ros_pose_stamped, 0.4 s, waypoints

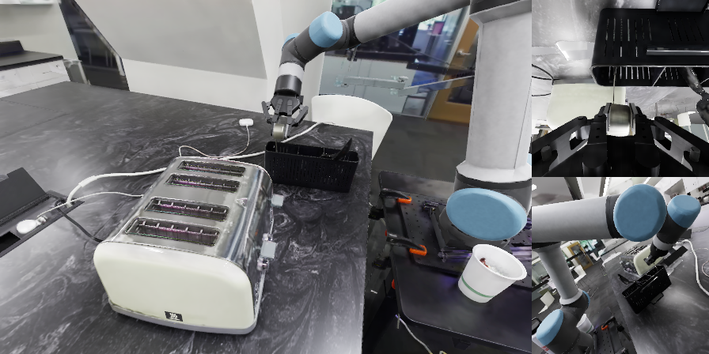R 540 5 164, -8 78 -62, -99 -11 -1, 24. Camera 396 632 462, 23 -79 -57, -95 -30 3
pose: {position: {x: 0.5399, y: 0.0048, z: 0.1636}, orientation: {x: -0.673, y: 0.600, z: 0.320, w: 0.293}}
gripper: {position: 0.0241}

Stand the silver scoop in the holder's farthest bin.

pose: {position: {x: 0.5390, y: 0.0030, z: 0.1400}, orientation: {x: -0.671, y: 0.601, z: 0.324, w: 0.290}}
gripper: {position: 0.0520}
